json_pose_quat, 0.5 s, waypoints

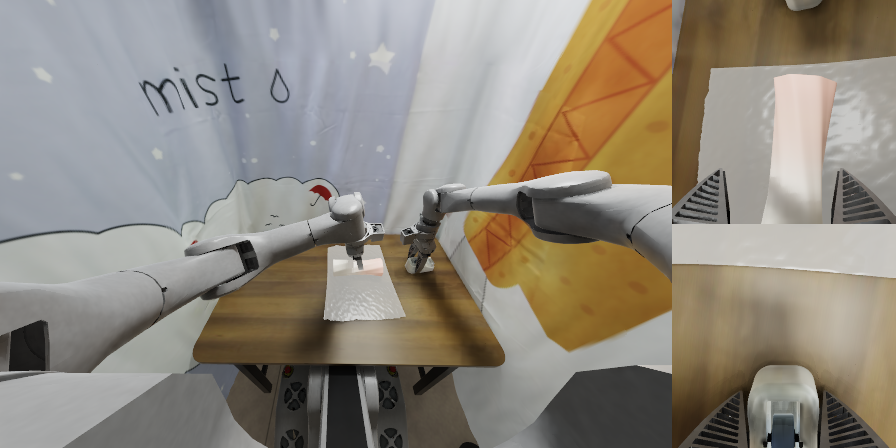R 430 -330 30, -2 -1 -100, 99 13 -2, 61. L 399 -73 120, 33 -19 -93, -94 -10 -31, 89. Base. Camera -111 25 696, 78 -1 -62, -1 -100 0
{"right": {"position": [0.430, -0.330, 0.030], "rotation": [0.006, -0.661, -0.750, 0.010], "gripper": 0.061}, "left": {"position": [0.399, -0.073, 0.120], "rotation": [0.043, -0.719, 0.668, -0.188], "gripper": 0.089}, "base": [0.000, 0.000, 0.000]}

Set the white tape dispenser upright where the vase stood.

{"right": {"position": [0.430, -0.325, 0.087], "rotation": [0.009, -0.659, -0.752, 0.007], "gripper": 0.020}, "left": {"gripper": 0.090}}
